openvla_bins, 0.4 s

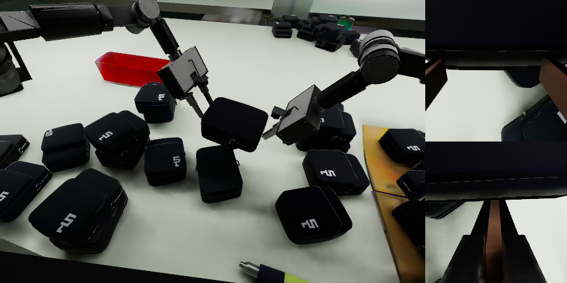R 159 -18 592, -47 39 79, 45 -67 59, 0. L -22 -105 630, 46 75 48, -44 66 -61, 61. Base. Head 6 47. Camera 612, 0 -68 -73

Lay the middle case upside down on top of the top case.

125 137 132 122 142 129 0 128 137 141 133 126 143 210 128 128 130 128 128
